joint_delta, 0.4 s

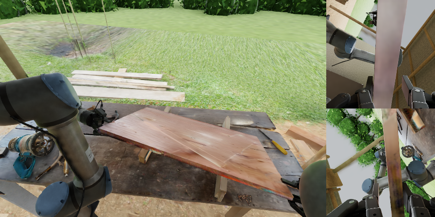R joints -149 -101 -105 -153 138 -59, 180 -488 317, 28 96 -1, -50 14 -85, 33. L joints -49 -103 -110 -155 60 62, 313 222 304, -31 -94 13, 53 -6 85, 42. Camera -113 -142 844, 74 16 -65, 22 -98 0

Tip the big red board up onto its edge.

R512508524471515532499 L490502529459484474498
